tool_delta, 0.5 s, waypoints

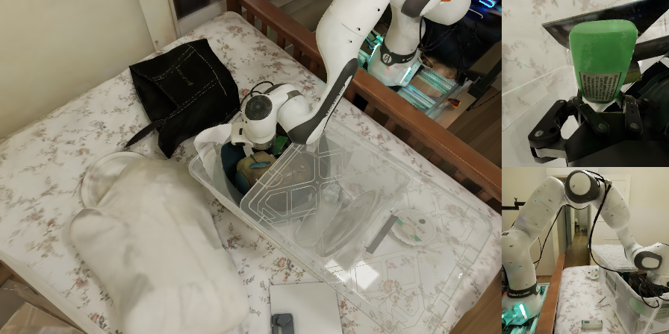R 46 1057 568, 6 99 11, 68 4 -74, 61. Camera 1123, 0 89 45, 100 0 0

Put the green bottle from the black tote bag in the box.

R491506519498501499465
